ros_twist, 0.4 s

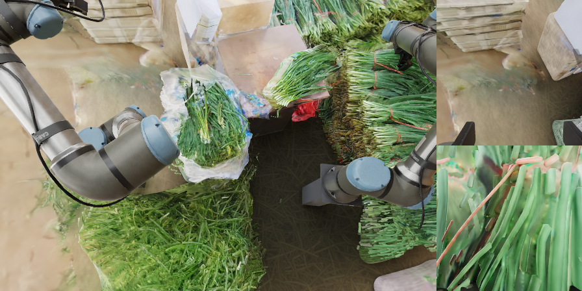R 620 -759 1, -1 0 -100, 100 7 -1, 64. L 366 536 430, 47 2 -88, 2 -100 -1, 87. Camera -248 19 1099, 32 2 -95, 10 -99 1

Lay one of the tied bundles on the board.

right_twist: {linear: {x: -0.001, y: 0.001, z: 0.032}, angular: {x: 0.00, y: 0.01, z: 0.00}}
right_gripper: {position: 0.024}
left_twist: {linear: {x: 0.000, y: 0.000, z: 0.000}, angular: {x: 0.00, y: 0.00, z: 0.00}}
left_gripper: {position: 0.087}
